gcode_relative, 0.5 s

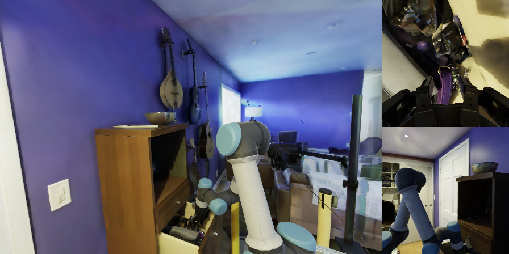R 458 -161 -2, 22 -7 -97, -45 -89 -4, 41. Camera 95 615 677, 44 -89 -10, -90 -44 -5

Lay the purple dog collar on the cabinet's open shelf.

G91 G1 X0.9 Y-1.0 Z-5.0 A0.4 B0.4 C0.4 S40.7
